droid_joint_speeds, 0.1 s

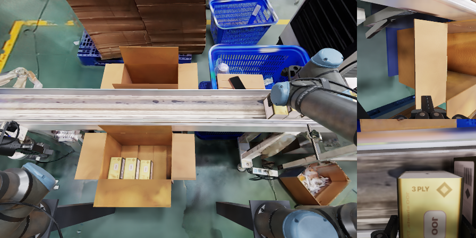R joints -86 -104 -118 -50 91 5, 500 -576 66, 1 -1 -100, -3 -100 1, 74. L joints -33 -89 -145 -73 70 64, 271 478 29, 0 -67 -74, 0 -74 67, 0. Camera 99 -99 802, 40 0 -92, 1 -100 0

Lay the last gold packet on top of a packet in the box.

[-0.01, 0.02, -0.04, 0.06, 0.01, -0.01, 0.50, 0.00, 0.00, 0.00, 0.00, 0.00, 0.00, 1.00]
